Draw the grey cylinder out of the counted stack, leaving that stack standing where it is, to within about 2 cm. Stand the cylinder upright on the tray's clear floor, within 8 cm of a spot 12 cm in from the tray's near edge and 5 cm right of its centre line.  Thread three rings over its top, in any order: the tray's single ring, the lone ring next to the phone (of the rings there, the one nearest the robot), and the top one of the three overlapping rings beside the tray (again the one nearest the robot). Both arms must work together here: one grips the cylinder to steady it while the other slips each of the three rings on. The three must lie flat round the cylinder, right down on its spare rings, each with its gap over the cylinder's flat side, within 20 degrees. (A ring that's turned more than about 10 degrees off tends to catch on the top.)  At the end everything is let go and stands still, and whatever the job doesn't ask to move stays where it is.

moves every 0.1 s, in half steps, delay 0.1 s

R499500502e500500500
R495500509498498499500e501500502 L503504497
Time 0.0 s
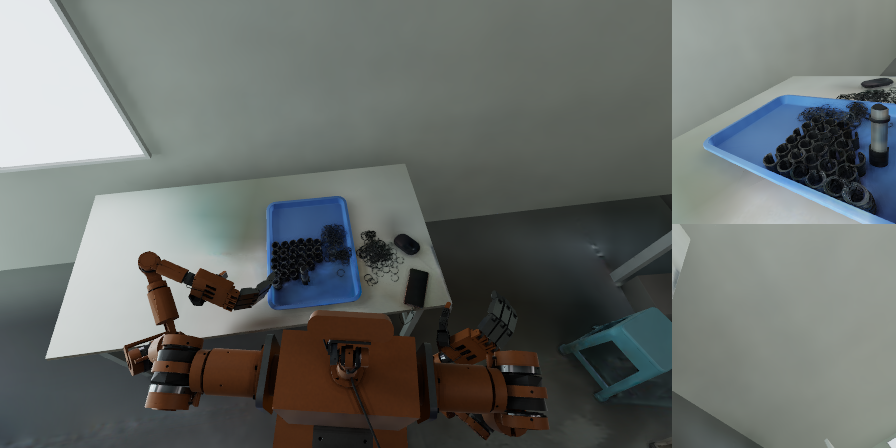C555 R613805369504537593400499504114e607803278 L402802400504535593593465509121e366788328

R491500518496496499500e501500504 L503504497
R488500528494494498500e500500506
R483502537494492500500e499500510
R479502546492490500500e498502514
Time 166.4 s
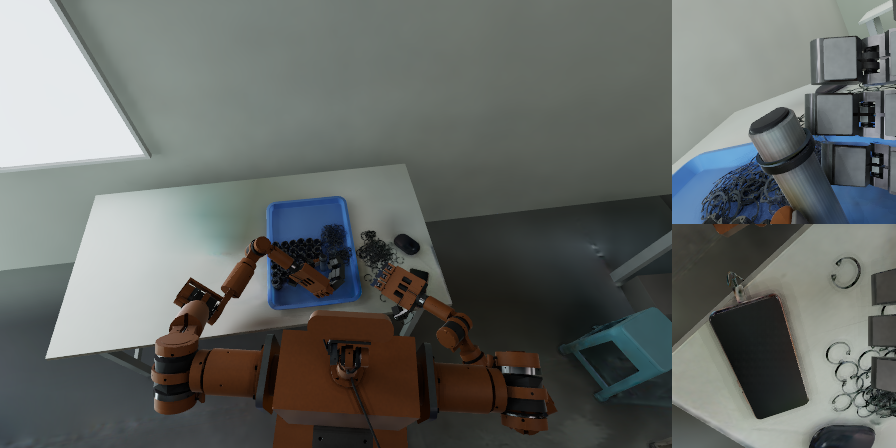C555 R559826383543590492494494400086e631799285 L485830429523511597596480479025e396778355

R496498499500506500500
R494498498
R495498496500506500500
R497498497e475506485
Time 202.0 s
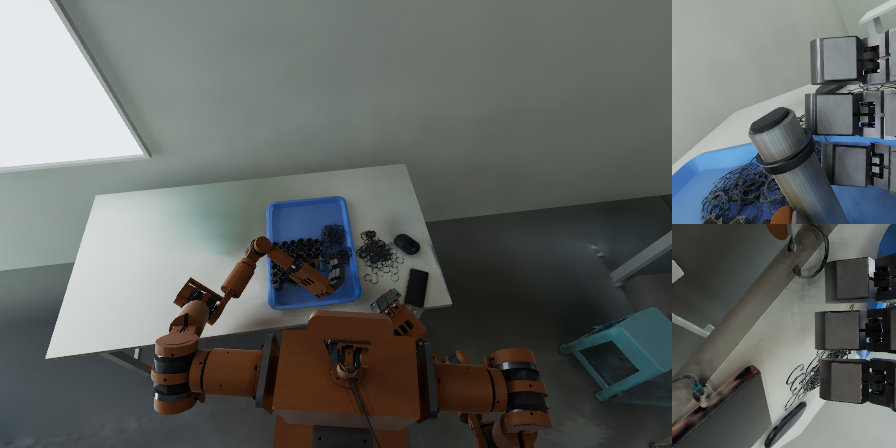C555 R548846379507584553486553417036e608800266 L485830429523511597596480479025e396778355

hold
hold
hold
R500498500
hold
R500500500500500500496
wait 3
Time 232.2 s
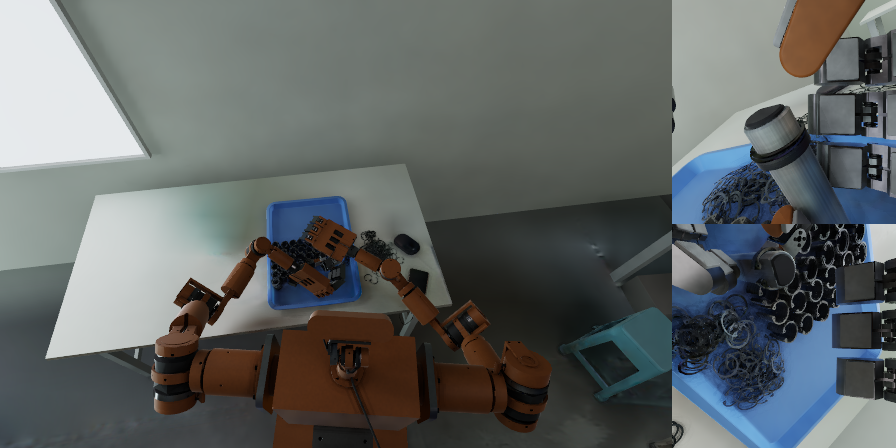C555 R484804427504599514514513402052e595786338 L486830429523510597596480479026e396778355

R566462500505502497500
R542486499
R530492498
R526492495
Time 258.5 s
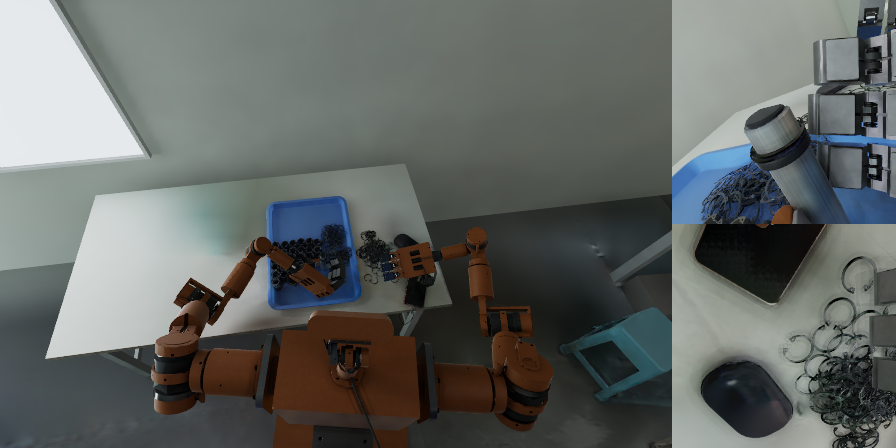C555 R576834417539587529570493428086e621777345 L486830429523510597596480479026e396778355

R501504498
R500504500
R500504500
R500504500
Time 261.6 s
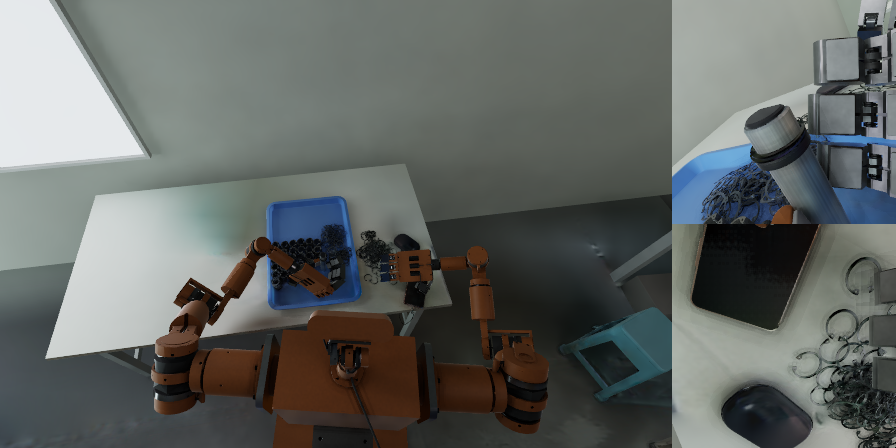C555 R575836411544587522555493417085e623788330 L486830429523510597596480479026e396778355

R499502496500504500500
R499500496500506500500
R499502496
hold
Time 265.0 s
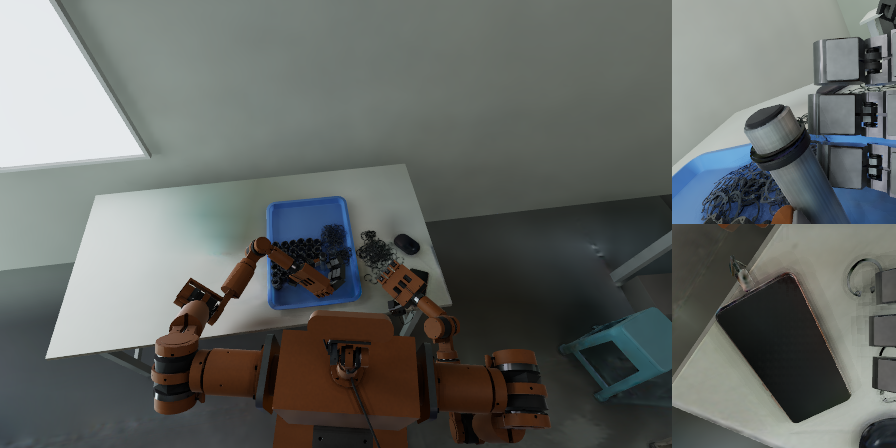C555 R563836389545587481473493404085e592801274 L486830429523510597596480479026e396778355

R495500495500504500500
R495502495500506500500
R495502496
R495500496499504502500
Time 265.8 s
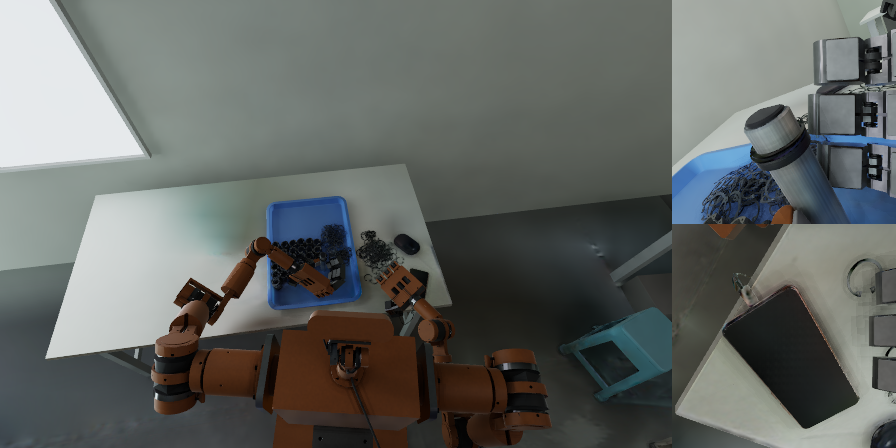C555 R561836387544587478466493406086e585799271 L486830429523510597596480479026e396778355

R495502495
R497502495500504500500
hold
hold
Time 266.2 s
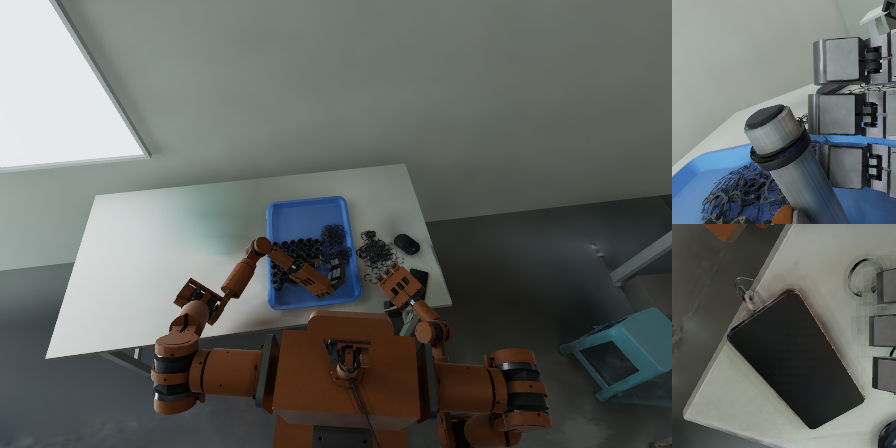C555 R561836387543587476463493407086e583798269 L486830429523510597596480479026e396778355

hold
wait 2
R498494499
R500486500
R500484500
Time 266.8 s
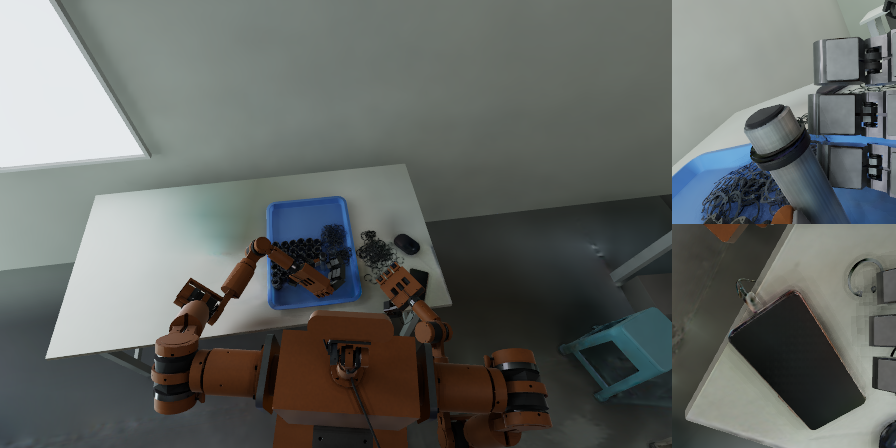C555 R561836386543587476463492407086e582798269 L486830429523510597596480479026e396778355

R500482500
R504486507500484500500
R508492515500468500500
R513494518500464500500
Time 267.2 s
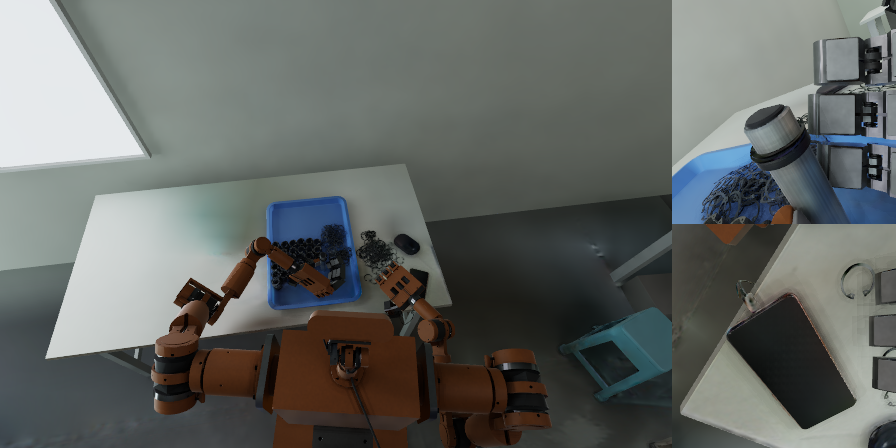C555 R561833386544587478471491405086e587799273 L486830429523510597596480479026e396778355

R513494518502464501500
R513496518502462501500e600508566
R513496518500462500500e590500570
R515494519500464500500
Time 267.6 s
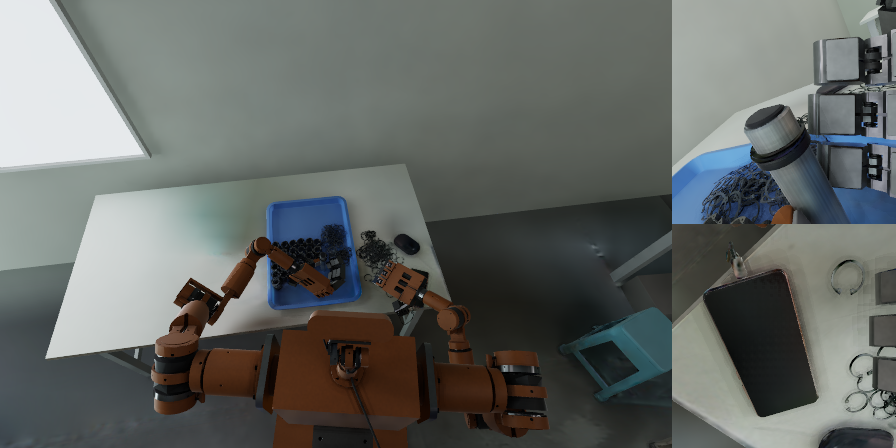C555 R563832390548587492497492400086e606802286 L486830429523510597596480479026e396778355

R512492518500462500500
R512492518500462500500
R512492518500464500500
R510494517500464500500
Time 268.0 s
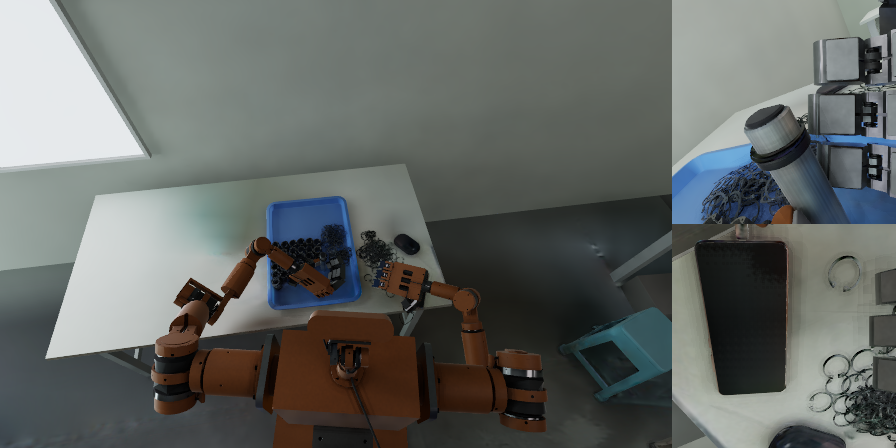C555 R566831393549587505525492403086e618800300 L486830429523510597596480479026e396778355

R510494517500464500500
R507494512499478502500
R505494510499480502500
R507496512502476501500
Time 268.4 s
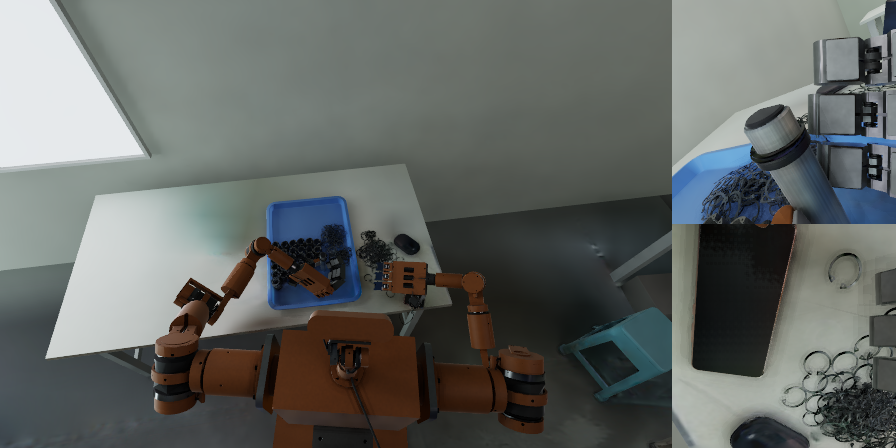C555 R567831396546587515545492411086e623797312 L486830429523510597596480479026e396778355

R507496512500478500500
R505496510500480500500
R505496510500478500500
R505494510500480500500
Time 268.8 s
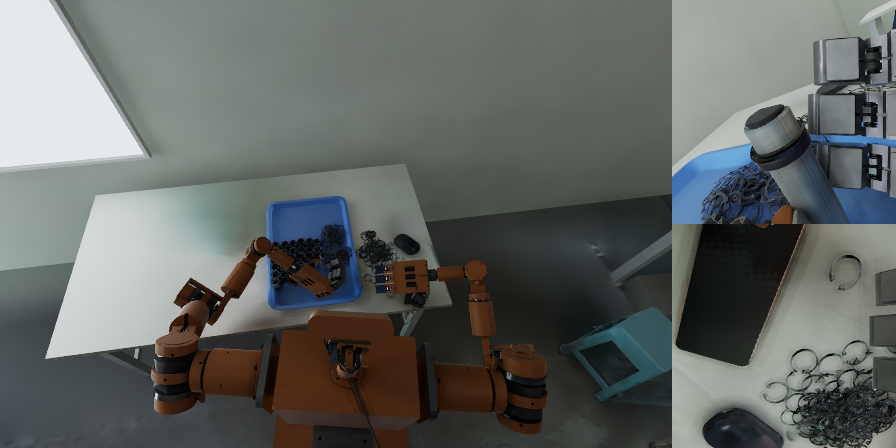C555 R569830398543587523559492419086e624793321 L486830429523510597596480479026e396778355

R504494509500484500500
R504496509500484500500
R504498507500486500500
R502496507500488500500
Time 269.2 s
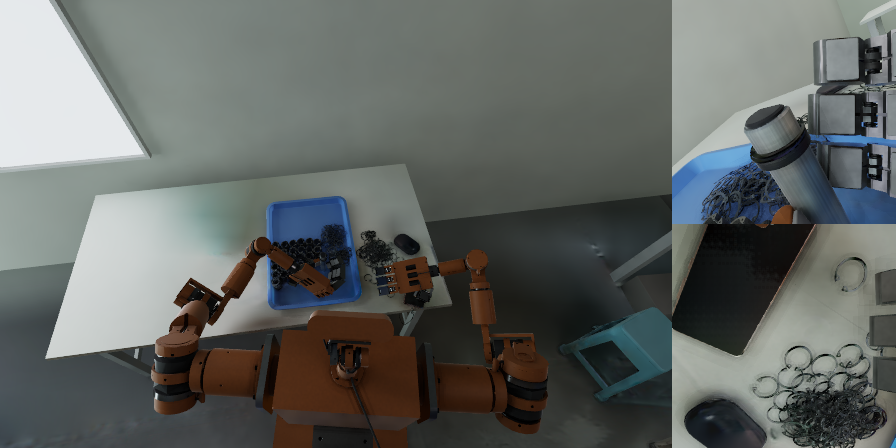C555 R570830399540587528568492427086e624789328 L486830429523510597596480479026e396778355

R502498507500488500500
R502498507502488501500
R503498505500490500500
R501498502500494500500
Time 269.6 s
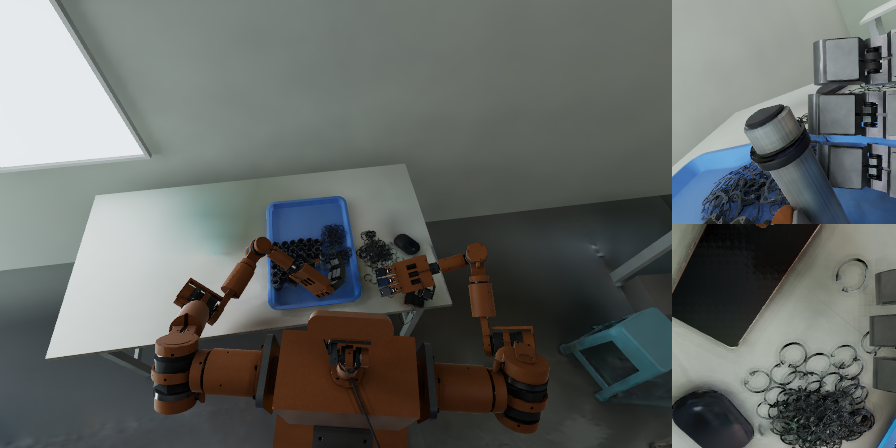C555 R571830400538587532574492433086e624786333 L486830429523510597596480479026e396778355

R501498504500494500500
R501498504499492502500
R501496504500490500500
R501496504500490500500
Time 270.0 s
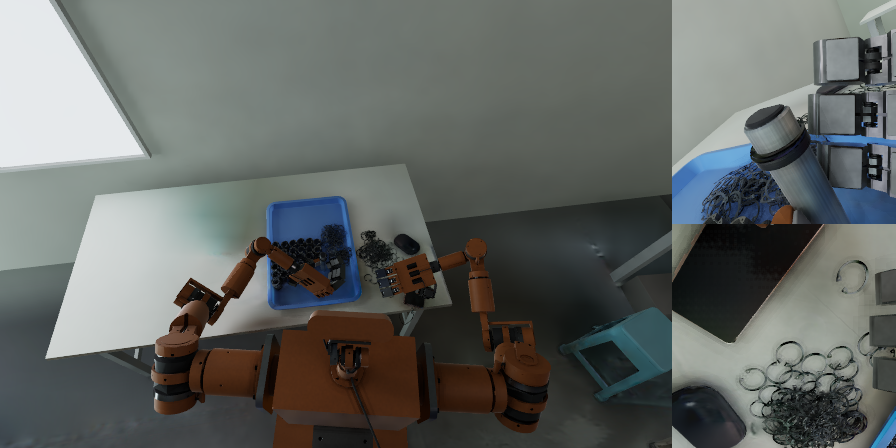C555 R571829401536587534578492438086e624784336 L486830429523510597596480479026e396778355

R503498505500492500500
R503498505500492500500
R501498504500490500500
R500498506502490501500
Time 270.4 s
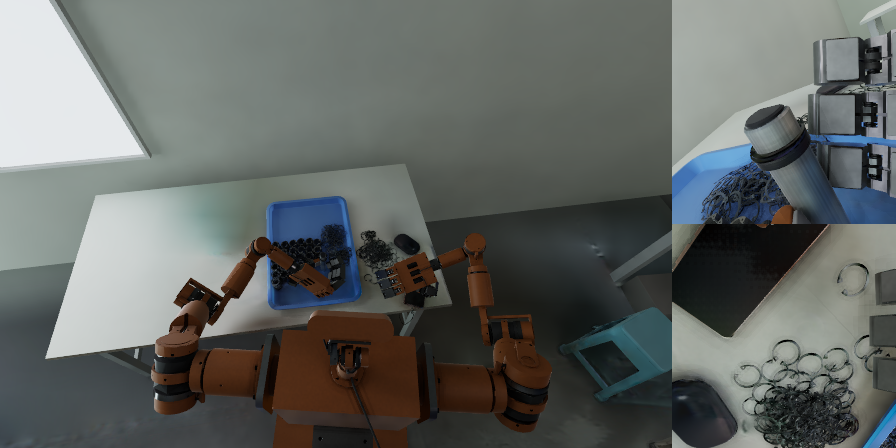C555 R572829402533587536582492443086e623782340 L486830429523510597596480479026e396778355

R501498504502494501500
hold
hold
hold
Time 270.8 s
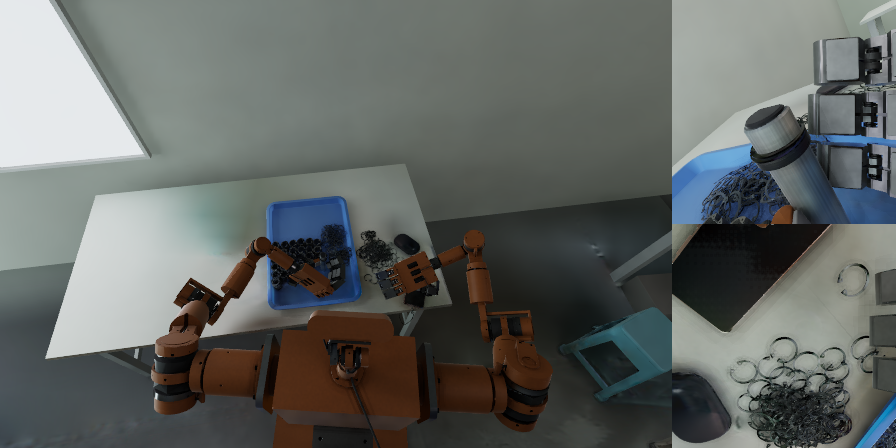C555 R572829402532587538584493446086e622780342 L486830429523510597596480479026e396778355

hold
R498504501
R498508501
R498508501
R498506501
R498506501
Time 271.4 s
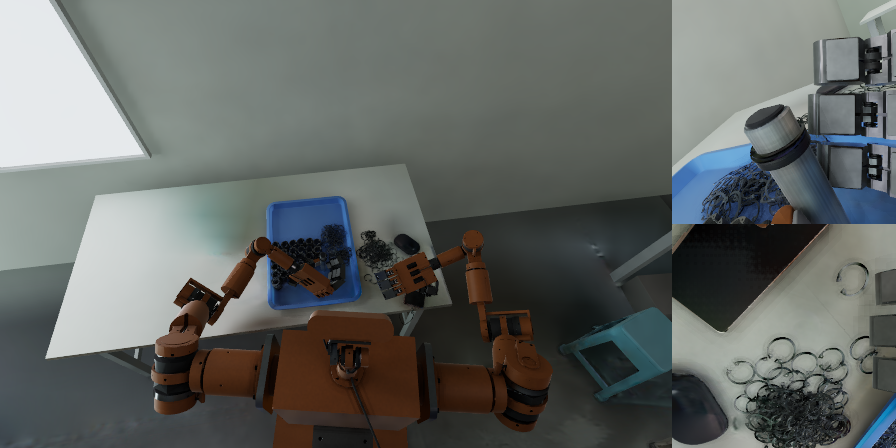C555 R571830402531587538584493446086e622780342 L486830429523510597596480479026e396778355

R498506501
R498506501
R498504501
R498504499
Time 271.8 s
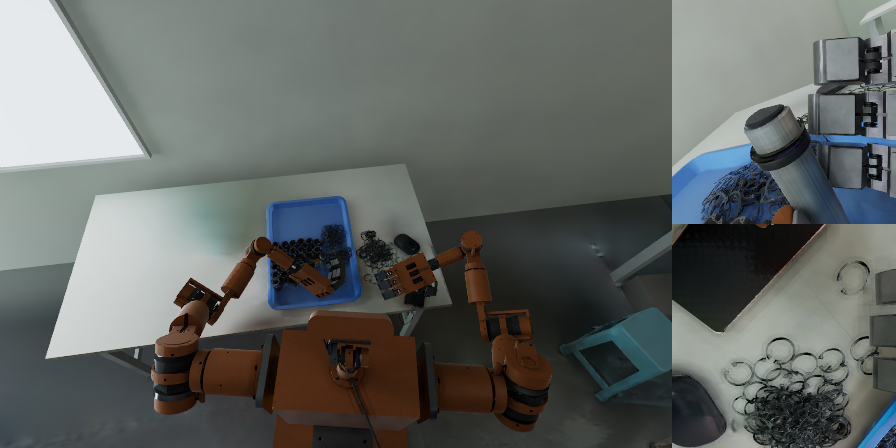C555 R571831403531587538584493446086e622780342 L486830429523510597596480479026e396778355

R498504499
R498504501
R499504502
R499504502
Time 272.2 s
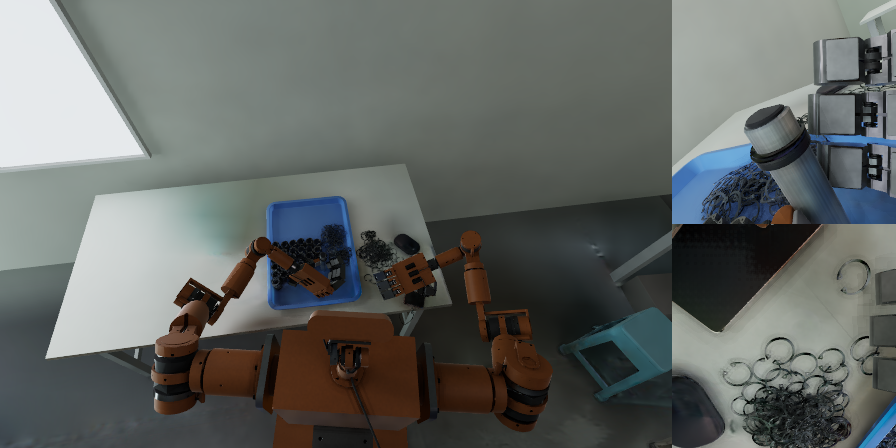C555 R571832403531587538584493446086e621780342 L486830429523510597596480479026e396778355

R498504501
R498506499
R498506499
R500504500
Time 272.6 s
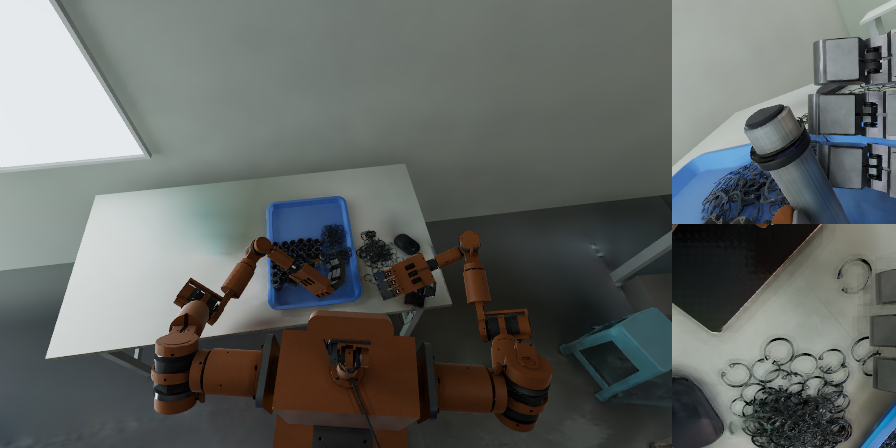C555 R570833403531587538584493446086e621780342 L486830429523510597596480479026e396778355

hold
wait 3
R501502502
hold
R504502501
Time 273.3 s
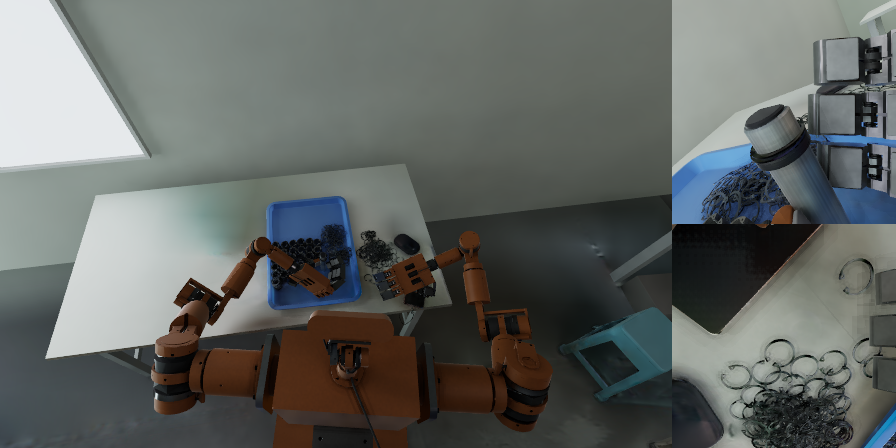C555 R570834403531587538584493446086e621780342 L486830429523510597596480479026e396778355

R503502503
R503502503
R503502503
R503502503
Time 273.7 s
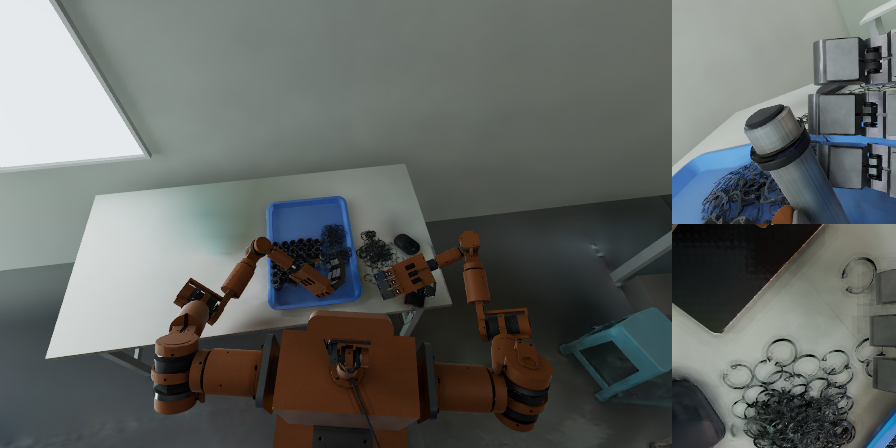C555 R571834404531587538584493446086e621780343 L486830429523510597596480479026e396778355

R504502501
R502504501
R502504501
R500504500
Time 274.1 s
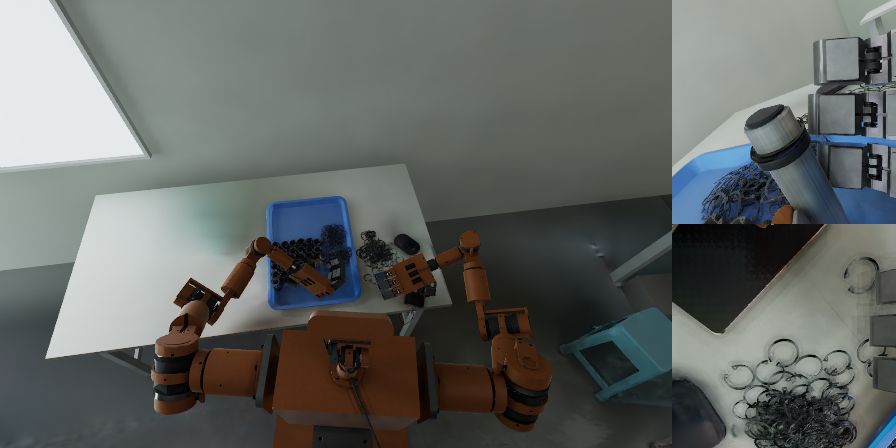C555 R571834404531587538584493446086e621780343 L486830429523510597596480479026e396778355

R500504500
R500506500
R500506500
R500506500
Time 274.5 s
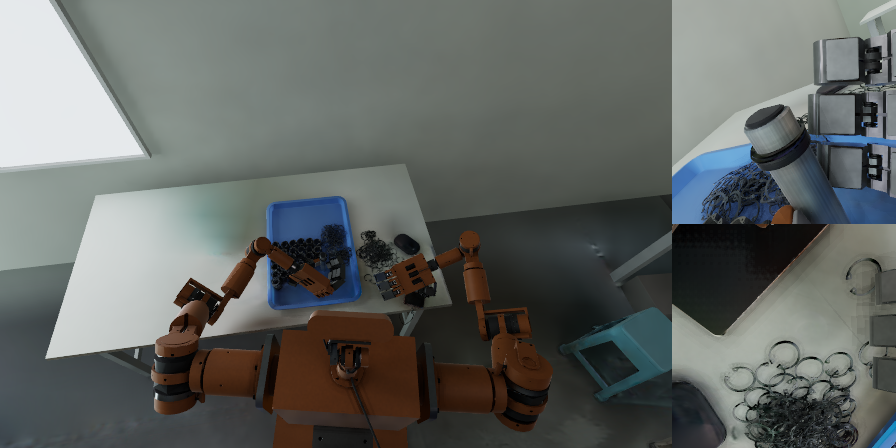C555 R571835404531587538584493446086e621780343 L486830429523510597596480479026e396778355

R500500500
R500500500
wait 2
R500502500
R500504500
R499504496
R500502492
R499502483500516500500
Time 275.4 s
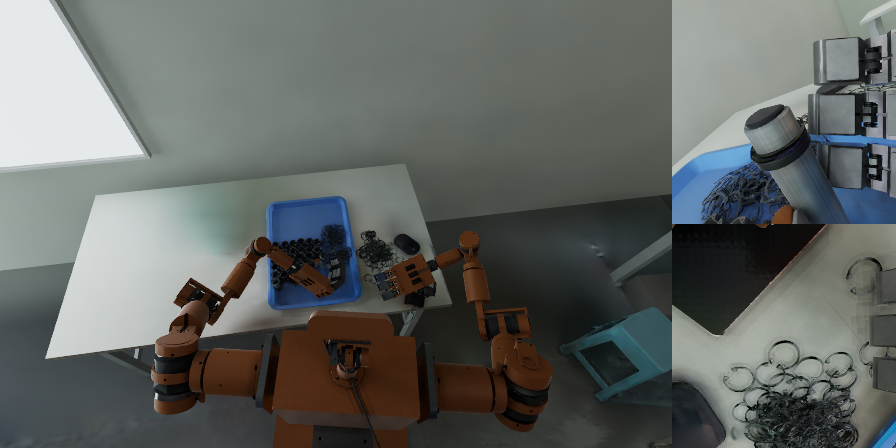C555 R571835404531587538584494446086e621781341 L486830429523510597596480479026e396778355

R496502476498532499500
R498504472500534500500
R496506470500530500500
R498506472500524500500
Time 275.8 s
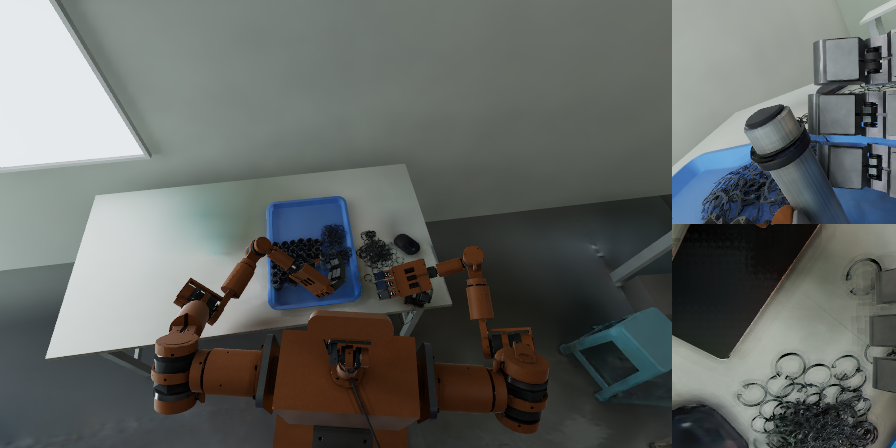C555 R570835399538587531572493431086e624789329 L486830429523510597596480479026e396778355

R495504474500524500500
R493502473500526500500
R495502476500524500500
R495504474500524500500
